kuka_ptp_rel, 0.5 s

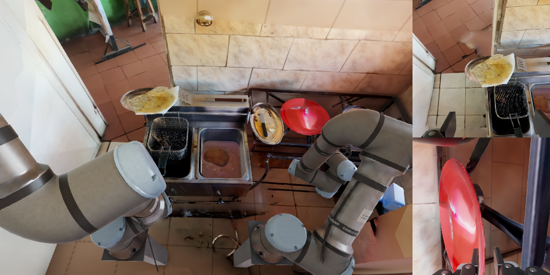R joints -120 -139 -127 53 117 -287, 514 -605 879, 87 2 -49, -49 -1 -87, 20. L joints -56 -79 -49 -117 74 33, 413 324 1571, 48 -1 -88, -3 -100 -1, 87. Camera -145 -25 1835, 56 0 -83, 2 -100 1

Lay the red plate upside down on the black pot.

R: PTP_REL {A1 0.57, A2 -1.28, A3 1.40, A4 0.61, A5 -0.25, A6 0.67}
R: GRIP(20.1)
L: GRIP(87.2)
